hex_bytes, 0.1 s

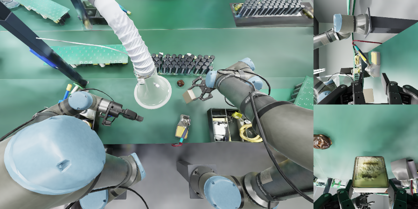R 211 705 315, -75 61 -25, 40 11 -91, 69. L -90 677 156, 91 31 -29, -30 95 9, 40. Camera 807, 0 94 34, 100 0 0

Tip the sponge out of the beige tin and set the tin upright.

7FF8078127E464984AA8D8008008008008008008A2
